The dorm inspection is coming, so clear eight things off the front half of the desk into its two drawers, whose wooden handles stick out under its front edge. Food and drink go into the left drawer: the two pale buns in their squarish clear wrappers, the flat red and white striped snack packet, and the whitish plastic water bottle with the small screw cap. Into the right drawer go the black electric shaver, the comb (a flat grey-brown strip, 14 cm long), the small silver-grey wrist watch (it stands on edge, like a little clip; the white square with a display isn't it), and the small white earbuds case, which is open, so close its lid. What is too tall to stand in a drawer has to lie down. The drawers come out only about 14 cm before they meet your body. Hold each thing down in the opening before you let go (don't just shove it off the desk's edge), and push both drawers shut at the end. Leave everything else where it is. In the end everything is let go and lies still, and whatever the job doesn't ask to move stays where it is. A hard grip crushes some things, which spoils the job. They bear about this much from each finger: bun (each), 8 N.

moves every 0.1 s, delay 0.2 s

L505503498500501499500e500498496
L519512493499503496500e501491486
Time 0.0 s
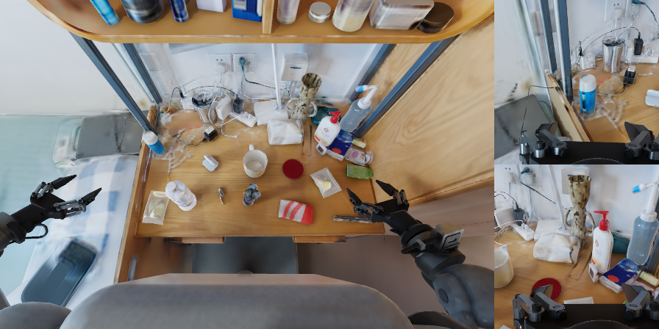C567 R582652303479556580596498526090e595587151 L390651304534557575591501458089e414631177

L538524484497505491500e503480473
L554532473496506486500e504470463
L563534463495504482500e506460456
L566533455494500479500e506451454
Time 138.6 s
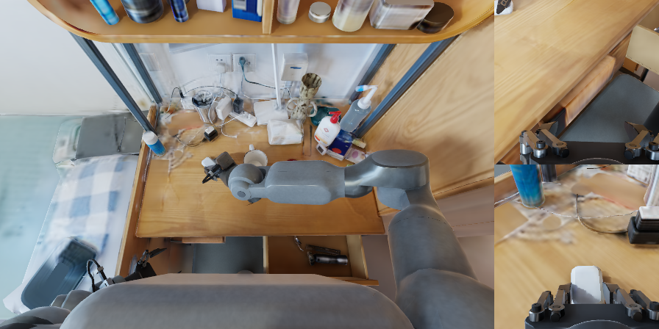C567 R464705340453574548570499572041e584614291 L442702253549577541564500423089e413595149

R500470493
R500463487
R498475490
R498488498
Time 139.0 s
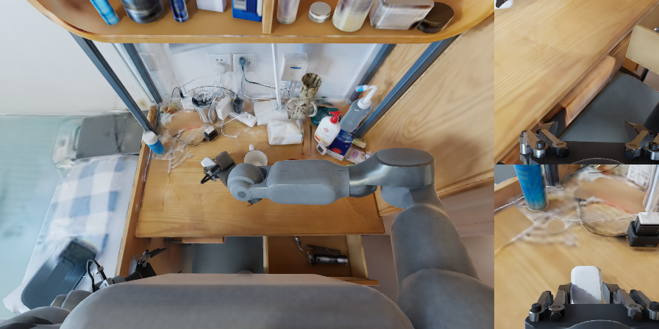C567 R464699336453575547570499572041e585613291 L442702253549577541564500423089e413595149

R501496504
R501496503
R501496504
R500496504
R500498502
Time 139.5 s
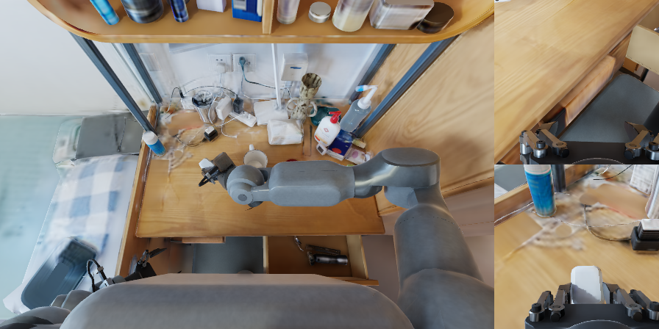C567 R464695334453574547570499572041e587612291 L442702253549577541564500423089e413595149

R500499501
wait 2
R494495495500500503500e501504497
R480483483499501510500e503515487
R465466469498502519500e506529474
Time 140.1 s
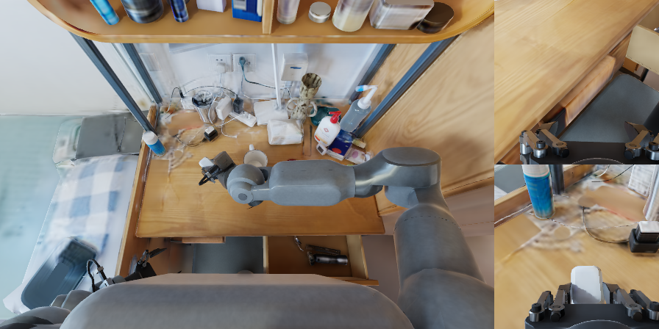C567 R464694335452574548570499572041e587613290 L442702253549577541564500423089e413595149

R460449462498504525500e509539461
R467436464498507529500e510542451
R481429474498510529500e511539446
R497433484499511526500e511532447
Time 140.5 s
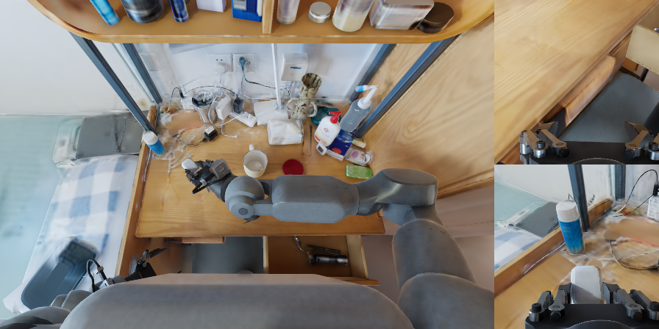C567 R450677326436558551570518569041e589622280 L442702253549577541564500423089e413595149

R507445492500510520500e509523455
R509467495499507512500e506514470
R504488497499503505500e502506486
R501498499
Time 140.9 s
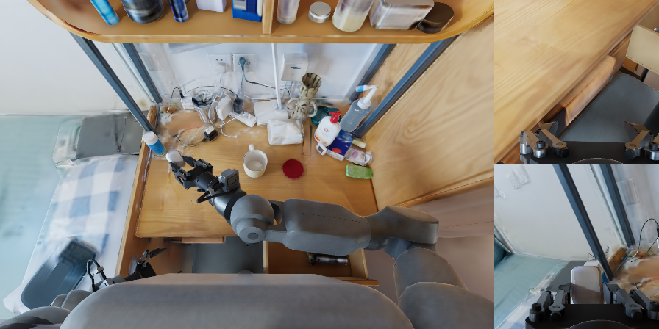C567 R449650321428534561569542559041e593634262 L442702253549577541564500423089e413595149

hold
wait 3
R503504498e504499498
R511512495502498497500e513494497
R524524490504497492500e525486494
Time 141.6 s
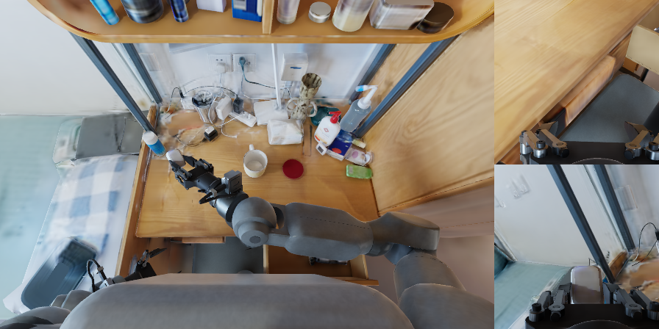C567 R449650320428533561570543558041e594634260 L442702253549577541564500423089e413595149

R538536485505495488500e536478491
R550545478506493485500e546469487
R563552473506492482500e552461483
R573555466504491480500e553452479
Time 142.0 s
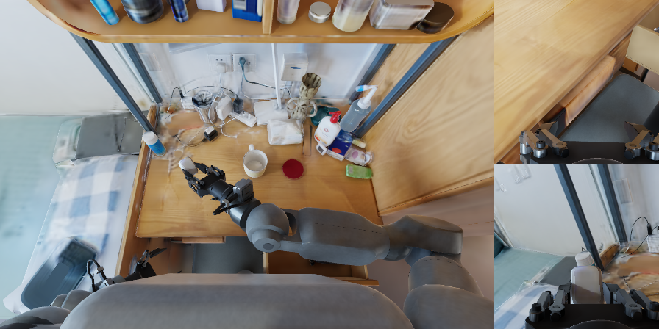C567 R459659316429537560570531564041e604628257 L442702253549577541564500423089e413595149

R582555459503491479500e553444475
R589552452501490478500e550437472
R593547446499490479500e544431468
R594539443497490479500e537429466
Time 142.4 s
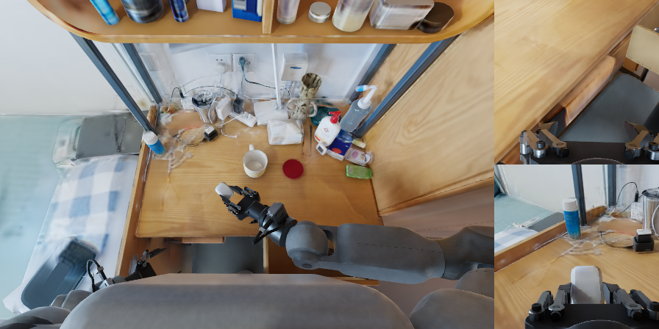C567 R487679301433551553566508575041e623610248 L442702253549577541564500423089e413595149

R592532440495491480500e529429465
R587523440494493482500e520431465
R578515443494495484500e513436467
R566509446493496486500e506443471
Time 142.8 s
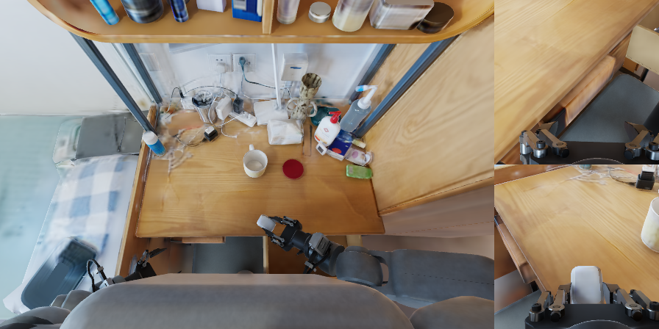C567 R521692279442570542554495584041e637584236 L442702253549577541564500423089e413595149

R553504453493497489500e502452477
R539501465495498492500e500464482
R524499481498499496500e499478487
R510498494e499490494
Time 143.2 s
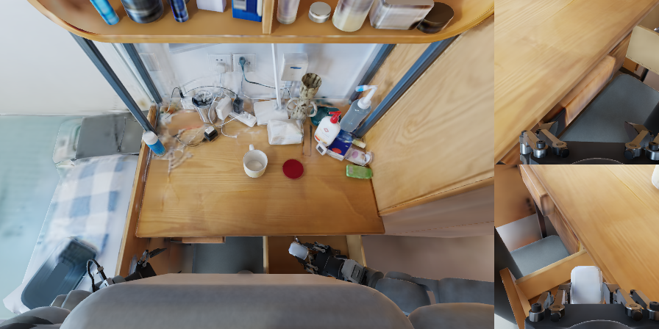C567 R544696259452582532547493588041e640564226 L442702253549577541564500423089e413595149

R503500499
hold
hold
hold
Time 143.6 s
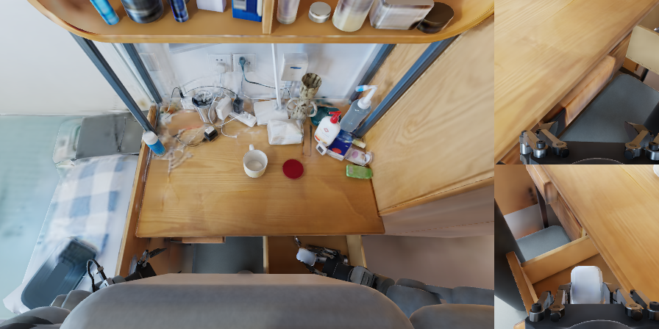C567 R548695256454583531547493588041e640560224 L442702253549577541564500423089e413595149

R499515499
R498530499
R497532497
R495532498
R495535499
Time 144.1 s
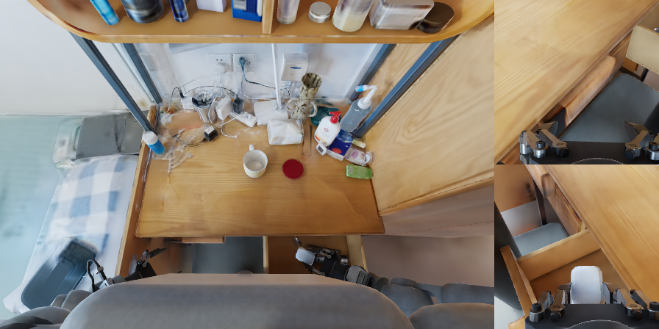C567 R548703256454583531547493588041e640568228 L442702253549577541564500423089e413595149

R494538499
R495524498
R493524502
R492530507
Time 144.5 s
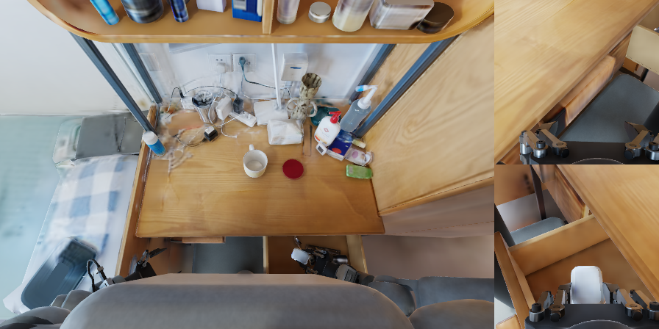C567 R547716256454583531547493588041e638580234 L442702253549577541564500423089e413595149

R490536509
R492522507
R491522508
R490528511
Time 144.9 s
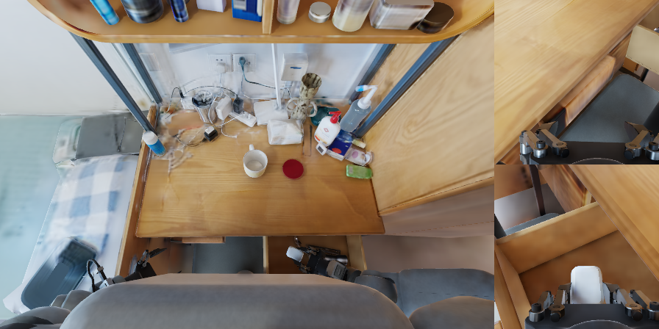C567 R545726259454583531547493588041e636589238 L442702253549577541564500423089e413595149

R488533514
R490521509
R490522508
R490528510
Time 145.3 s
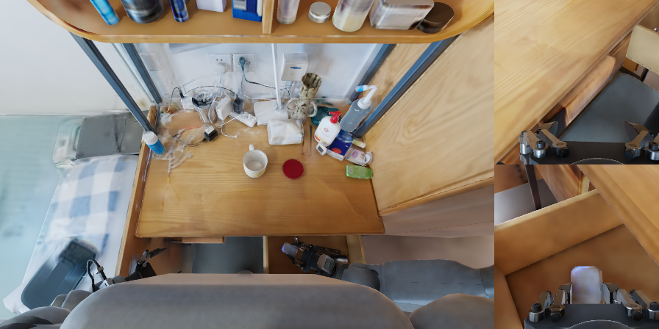C567 R542736263454583531547493588041e632599242 L442702253549577541564500423089e413595149

R492523509
R494512504
R498507499
R499504499499500500515
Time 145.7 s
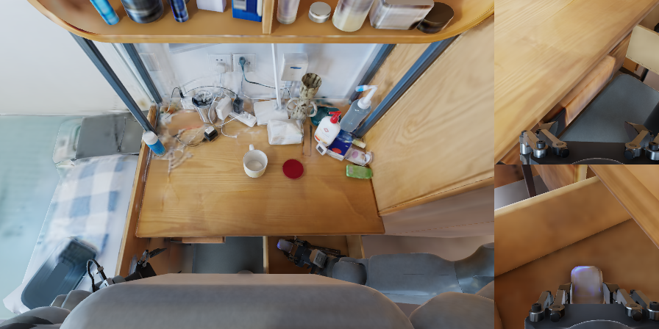C567 R539744266454583531547493588041e628606244 L442702253549577541564500423089e413595149

R499502499499500500515
R500501500500500500512
hold
hold
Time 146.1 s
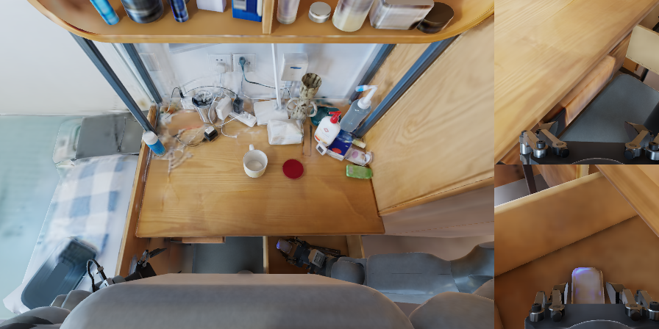C567 R538745266454583530547494588053e627607245 L442702253549577541564500423089e413595149

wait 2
R502492497
R505485494
R511471488
R515460485
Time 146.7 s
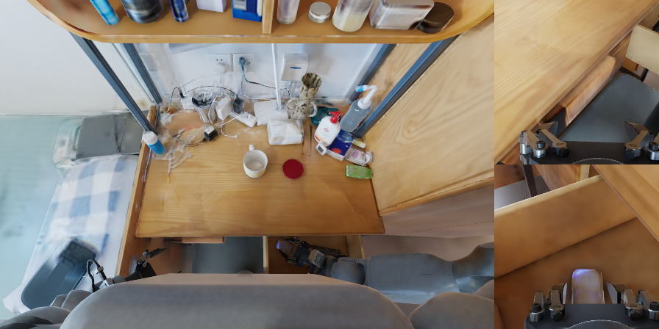C567 R538744265454583531547494588055e628605244 L442702253549577541564500423089e413595149

R517453483
R519452482
R517451486500501499494
R515449490500501498494
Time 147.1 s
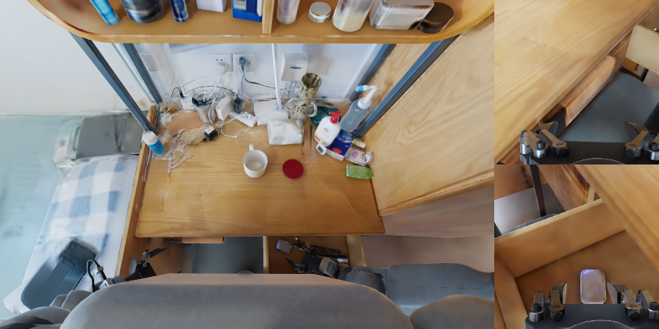C567 R542728259453583530546494589055e634592239 L442702253549577541564500423089e413595149

R509447497500500499487
R506447501500501500487
R505451506500501499487
R504454506500501499487
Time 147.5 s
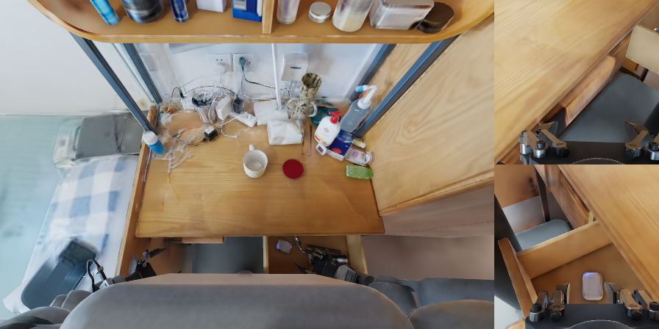C567 R546708255454583530546494589044e639574231 L442702253549577541564500423089e413595149

R503472507501501500487
R504490504501500499487
R502499501500500499487
R500499501500500500487
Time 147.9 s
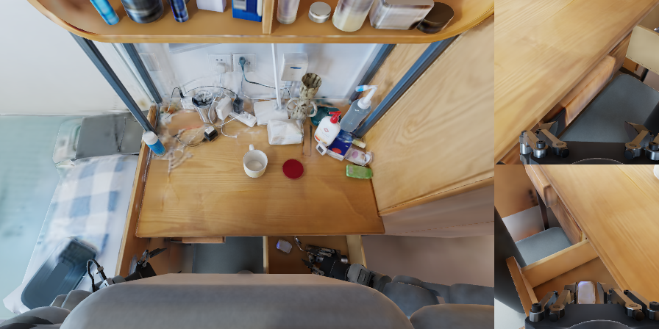C567 R546694257454584530547494588027e640560223 L442702253549577541564500423089e413595149

R500499501500500500489
R500499501500500500492
hold
hold
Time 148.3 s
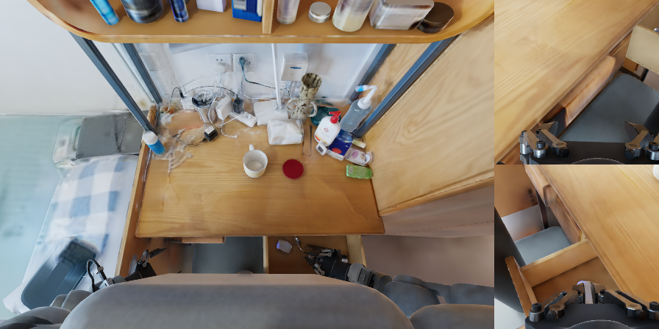C567 R547694257454584530547493588010e640559223 L442702253549577541564500423089e413595149

hold
hold
R502502499e500501501
R508509495501502501500e500503502
R516518487502504502500e500506505
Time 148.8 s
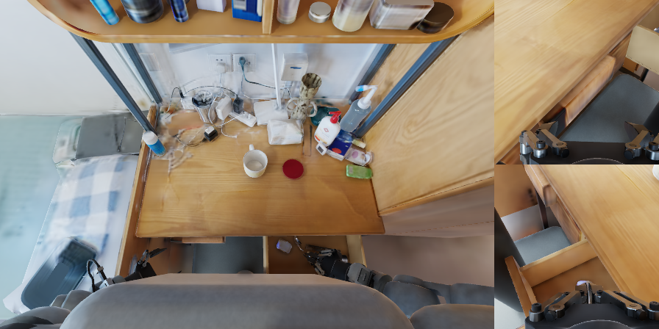C567 R547694257454584530547493588005e640560223 L442702253549577541564500423089e413595149

R525525475502505502500e501510507
R530528464501506503500e501512508
R535527454499506503500e500514508
R538524446499506504500e500516507
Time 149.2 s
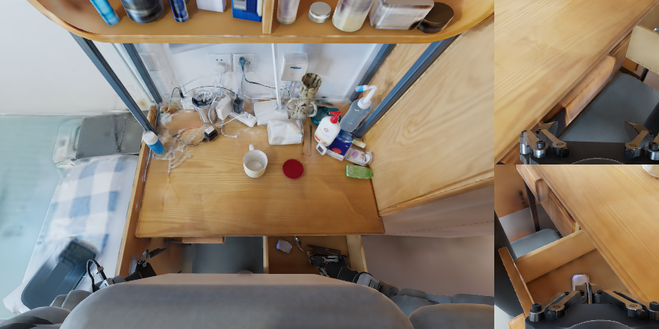C567 R553699254453580538553491585005e640562225 L442702253549577541564500423089e413595149

R539518441498507504500e500516506
R538513439496506503500e500516504
R532507445496505503500e500513503
R525504456496503503500e500511502
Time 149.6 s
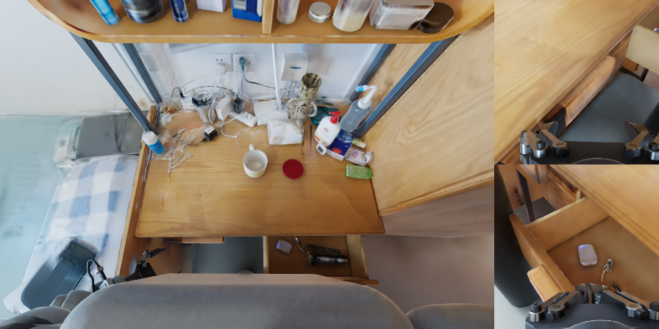C567 R568706236452576543562494579005e640567228 L442702253549577541564500423089e413595149

R515502470497502502500e500507501
R507501487e500503501
R500501494
hold
